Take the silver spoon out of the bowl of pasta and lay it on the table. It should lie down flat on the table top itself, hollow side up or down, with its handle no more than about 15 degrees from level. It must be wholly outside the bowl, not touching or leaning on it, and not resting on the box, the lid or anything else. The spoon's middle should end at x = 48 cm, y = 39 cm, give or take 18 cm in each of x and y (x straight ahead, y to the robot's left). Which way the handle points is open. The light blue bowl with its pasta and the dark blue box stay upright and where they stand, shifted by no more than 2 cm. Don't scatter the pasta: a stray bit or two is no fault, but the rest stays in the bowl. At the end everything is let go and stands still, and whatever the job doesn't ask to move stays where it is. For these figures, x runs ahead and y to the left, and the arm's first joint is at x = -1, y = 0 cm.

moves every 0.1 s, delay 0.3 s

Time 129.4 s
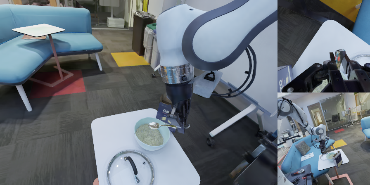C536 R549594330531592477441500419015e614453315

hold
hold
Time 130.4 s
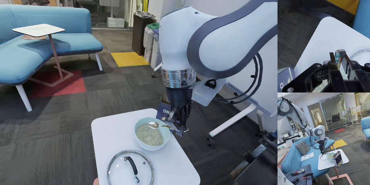C536 R548595329528594480434504425015e614453313

R517501479513523509490
R517504482513523509490
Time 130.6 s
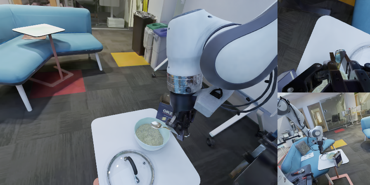C536 R549597325522597486425508434015e616450309

R516505483514523508490
R515508486514522508490
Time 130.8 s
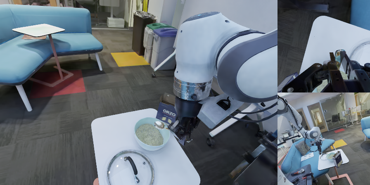C536 R550598322517598490418509443015e617448305

R514509487514522508490
R512511489514522508490
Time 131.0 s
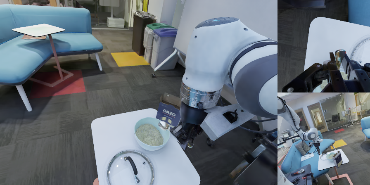C536 R551599319513599495412509454015e618447302

R511514492514522508490
R508517494514521508490
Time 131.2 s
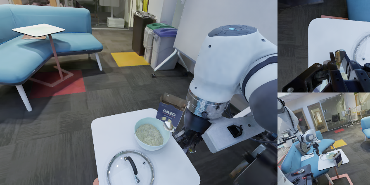C536 R553601317510600501407509465015e618446298

R507520496513521508490
R506531498511518507490
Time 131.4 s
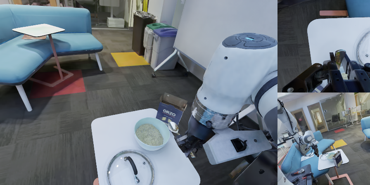C536 R554602315507600506404509474015e618446295

R505540499509514506490
R504533502506509505490
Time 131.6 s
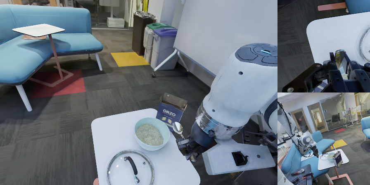C536 R555605314505599514401506488015e617448288

R502538504504505503490
R498541505502503503490
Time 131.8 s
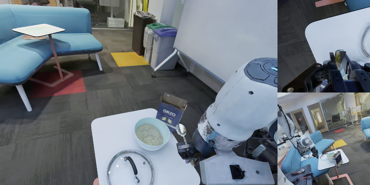C536 R555609313503598519400504498015e614451283

R496538504
R497542501
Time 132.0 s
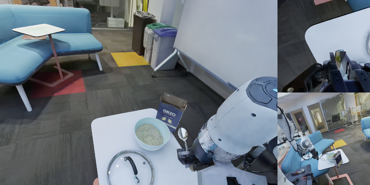C536 R556613312503598522400503501015e612454280

R497545499
R497543499
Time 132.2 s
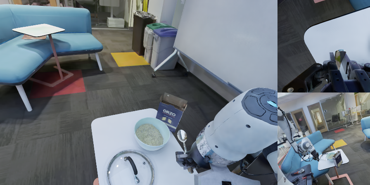C536 R557618313503597524400502503015e609458278

R497541499498501502490
R497532499498501502490
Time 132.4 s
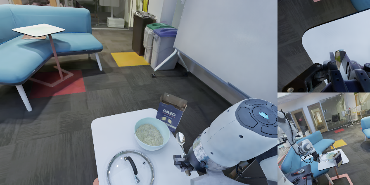C536 R557623314502597525400502503015e606463277

R497524498498501502490
R498515497497501502490
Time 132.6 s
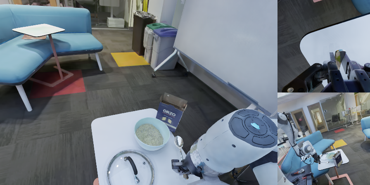C536 R557630314502597525400502503015e602469276

R498510496497502502490
R499506496497502502522
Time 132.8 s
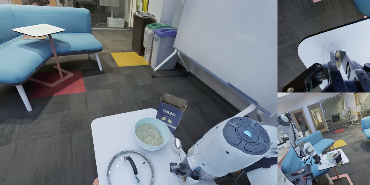C536 R557635314502597525400502502015e599473276

R499503497497502502522
R500503497498501502522
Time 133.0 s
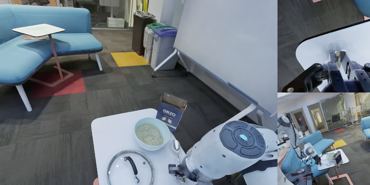C536 R556637314502597525400502502015e598475276

R501503497498501502513
R501502497
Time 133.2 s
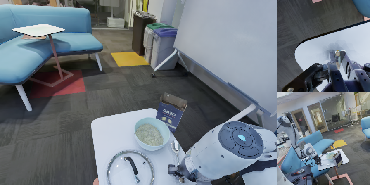C536 R556637314502597525400502503019e598475277

R502502498
R502500499
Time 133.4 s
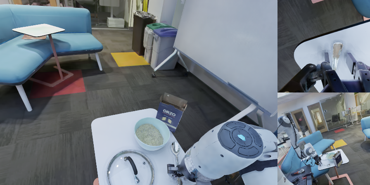C536 R556638314502597525400501503035e598475277

R502499500
R502499500
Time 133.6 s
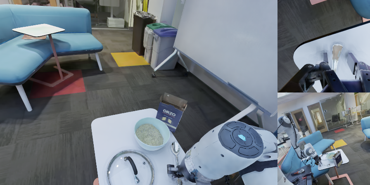C536 R556638313501597524400500504037e598476278

R502499500
R502499500
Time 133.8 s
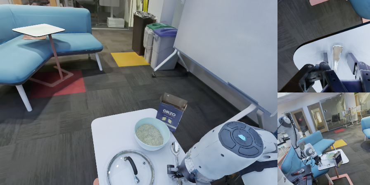C536 R556638313501597523400500504037e598476278

R502498500
R501489500
R500480499
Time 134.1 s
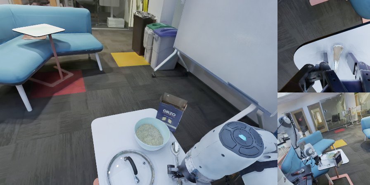C536 R556638313501597523400500504037e598476278

R500462497
R501446496
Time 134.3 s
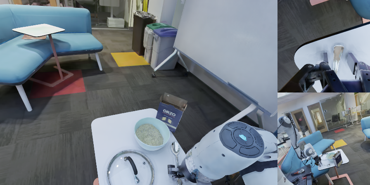C536 R556638313501597523400500504037e598476278

R503434495
R506429494
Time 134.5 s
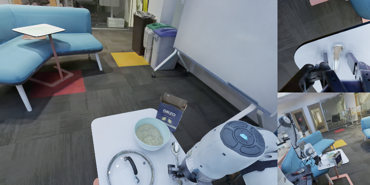C536 R556638313501597523400500504037e598475278

R508446494500501497500
R510464495499501497500
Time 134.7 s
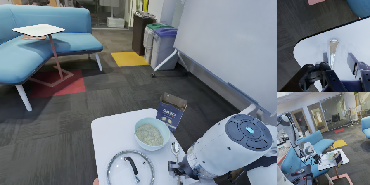C536 R554631313499597523400498503037e601470278

R510482498500501497500
R509491501
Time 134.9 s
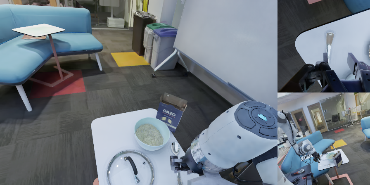C536 R554625313498597524400498503037e604464277

R506495502
R504495502
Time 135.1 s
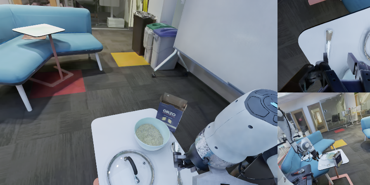C536 R554617311499597523400498503037e609458277

R502495501
R500495500
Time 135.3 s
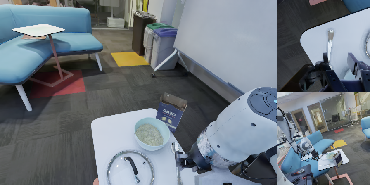C536 R555617311499597522400499504037e609458277

R500496499
R499498500
